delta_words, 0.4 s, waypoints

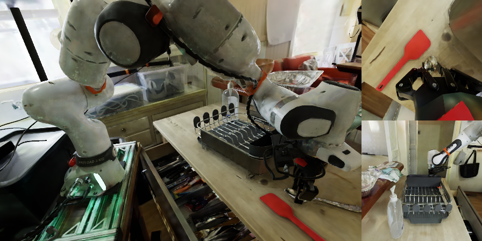R 309 477 396, -10 99 3, 34 0 94, 39. Camera 494, -5 43 90, 99 11 0

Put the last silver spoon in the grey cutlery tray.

R left 22 up 70 near 20 tipaway 0 close 39
